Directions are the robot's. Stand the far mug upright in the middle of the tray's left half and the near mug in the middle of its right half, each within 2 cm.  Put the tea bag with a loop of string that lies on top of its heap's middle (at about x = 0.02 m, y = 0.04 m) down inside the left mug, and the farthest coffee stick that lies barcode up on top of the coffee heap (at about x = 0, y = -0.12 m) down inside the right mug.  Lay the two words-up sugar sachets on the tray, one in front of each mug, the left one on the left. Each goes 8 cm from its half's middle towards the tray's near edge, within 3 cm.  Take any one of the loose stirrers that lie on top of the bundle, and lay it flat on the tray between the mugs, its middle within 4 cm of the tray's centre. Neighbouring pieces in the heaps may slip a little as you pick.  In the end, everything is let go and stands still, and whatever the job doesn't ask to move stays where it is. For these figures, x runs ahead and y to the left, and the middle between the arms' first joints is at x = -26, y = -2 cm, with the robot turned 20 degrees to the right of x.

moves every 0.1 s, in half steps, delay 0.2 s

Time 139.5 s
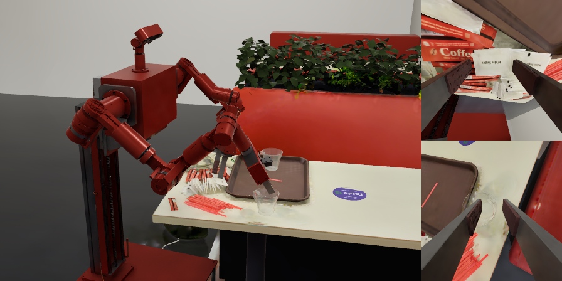C519 R549672619546585526518520404033e470654617 L505692690478595480528487405066e527645766

L500500500500500500493
L500500500500500500493
L500500500500500500493
L500488500
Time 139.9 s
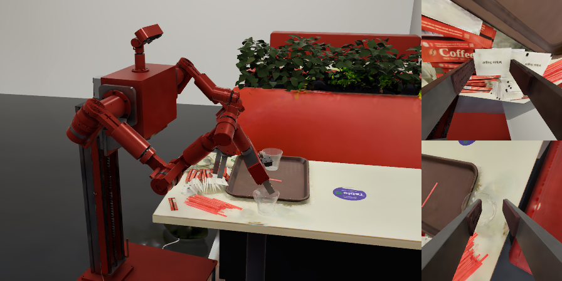C519 R549672619546585526518520404033e470654617 L506692690478595480528487405057e527644766

L500476500
L500472500
L500472500500500500504e490496484
L500472500e488498485
L499472498500500500490
L500474500
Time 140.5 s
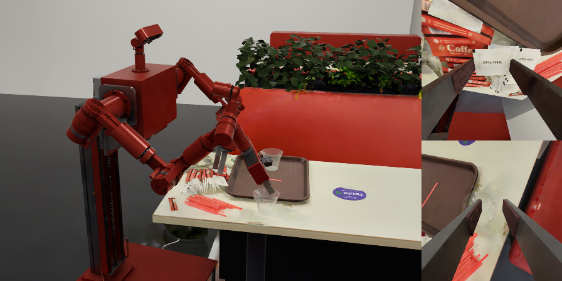C519 R549672619546585526518520404033e470654617 L506685690478595480528487405056e527643764

L500486500500500500504
hold
hold
hold
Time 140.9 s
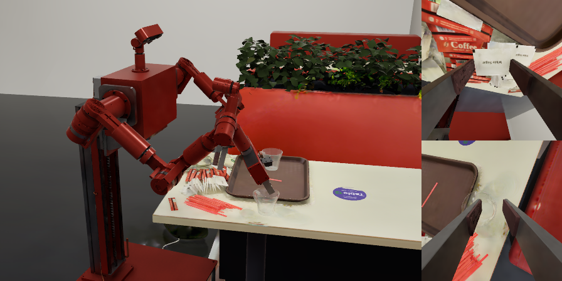C519 R549672619546585526518520404033e470654617 L506683690478595480528487405056e527641764

L518504515502504495500e507498508
L563514551505512485500e527496535
L612520598511520477500e548492568
L638518633516526473500e557486592
L636510646518526472500e554482597
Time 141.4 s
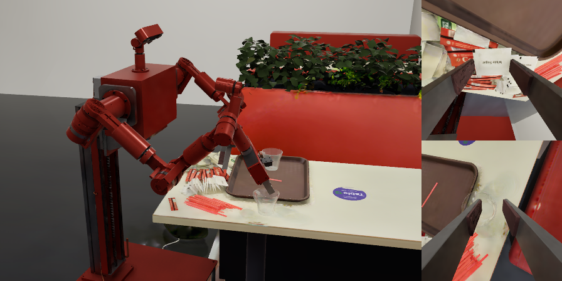C519 R549672619546585526518520404033e470654617 L518685701485598486518489402056e531640771

L613502631518522479500e542480587
L570498587512514487500e525484557
L527498533504504494500e508494523
L505500507
